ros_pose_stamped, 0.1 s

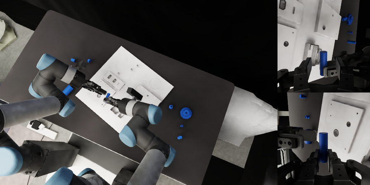R 407 -12 111, 0 82 -57, 1 -57 -82, 13. L 434 35 126, 0 -82 -57, 0 -57 82, 41. Camera 269 -231 1130, 22 9 -97, 39 -92 0
right_pose: {position: {x: 0.4072, y: -0.0120, z: 0.1106}, orientation: {x: -0.887, y: -0.002, z: -0.001, w: 0.462}}
right_gripper: {position: 0.0133}
left_pose: {position: {x: 0.4336, y: 0.0348, z: 0.1261}, orientation: {x: 0.887, y: 0.001, z: 0.000, w: 0.462}}
left_gripper: {position: 0.0407}

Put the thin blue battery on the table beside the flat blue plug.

right_gripper: {position: 0.0000}
left_pose: {position: {x: 0.4334, y: 0.0135, z: 0.1110}, orientation: {x: 0.887, y: 0.001, z: -0.001, w: 0.462}}
